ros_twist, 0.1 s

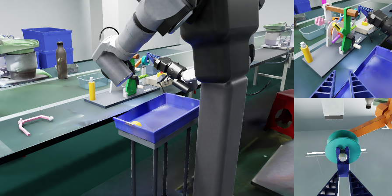R 449 -115 197, 96 5 27, -5 100 0, 17. L 243 280 204, 64 -72 -27, -74 -67 0, 24. Camera -569 1004 473, 64 -69 -33, -73 -68 1

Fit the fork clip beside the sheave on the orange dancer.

right_twist: {linear: {x: -0.001, y: -0.001, z: -0.015}, angular: {x: 0.00, y: 0.00, z: 0.00}}
right_gripper: {position: 0.000}
left_twist: {linear: {x: 0.000, y: 0.000, z: 0.000}, angular: {x: 0.00, y: 0.00, z: 0.00}}
left_gripper: {position: 0.025}
